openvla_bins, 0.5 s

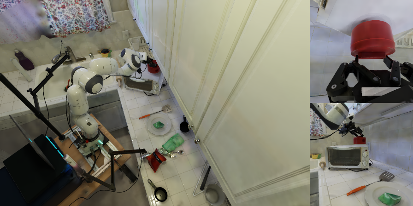R -4 -361 1502, 69 5 73, -49 -71 51, 76. Camera 1290, 0 -59 -81

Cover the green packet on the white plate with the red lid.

145 160 98 128 137 140 104
